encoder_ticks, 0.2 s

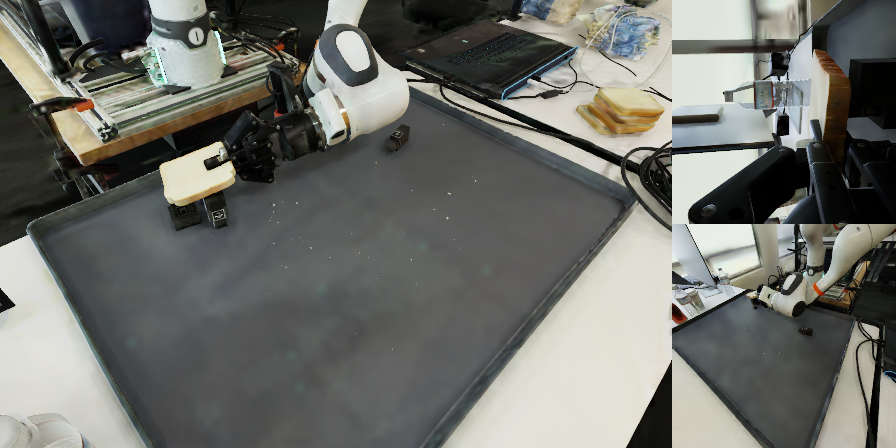R joints 74 73 -59 -129 -11 126 39, 408 -178 79, -25 -96 -13, 3 13 -99, 12. Camera 893 -380 466, -50 48 -72, 67 74 3
2893,2882,1382,578,1922,3480,2496,12

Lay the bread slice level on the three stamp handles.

2894,2878,1382,573,1922,3482,2496,11
